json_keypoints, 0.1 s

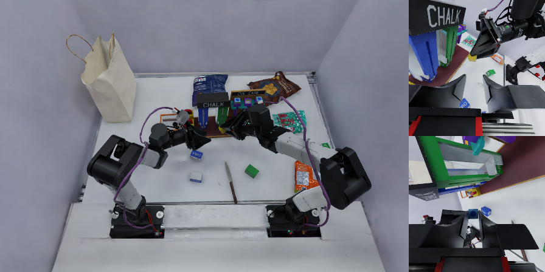R 322 -47 155, 62 55 -56, -24 -54 -81, 24. L 284 34 154, 36 -93 -1, -84 -33 43, 42. Camera -171 40 954, 49 0 -87, -1 -100 0
{"right": {"points": [247.2, -113.5, 221.8, 327.1, -35.5, 172.6, 316.5, -59.3, 137.3]}, "left": {"points": [241.3, 146.2, 155.0, 258.1, 24.0, 167.8, 310.5, 44.3, 140.7]}}

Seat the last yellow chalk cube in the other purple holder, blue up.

{"right": {"points": [258.7, -130.9, 238.0, 344.6, -74.2, 174.5, 339.1, -95.9, 154.7]}, "left": {"points": [238.9, 152.4, 149.3, 255.2, 30.0, 161.0, 307.6, 50.4, 133.6]}}
